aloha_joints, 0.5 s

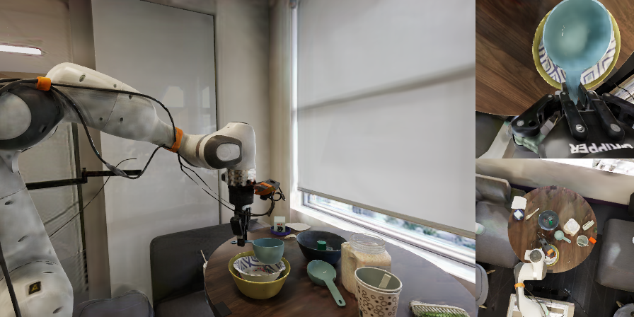R joints 20 -15 -13 -127 -4 113 -126, 477 44 127, 0 1 -100, -70 -71 0, 23. Camera 171 -556 418, 44 89 -7, 90 -44 -2
[0.342, -0.254, -0.225, -2.213, -0.073, 1.974, -2.192, 0.26]

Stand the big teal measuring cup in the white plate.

[0.350, -0.308, -0.219, -2.260, -0.064, 1.941, -2.213, 0.00]
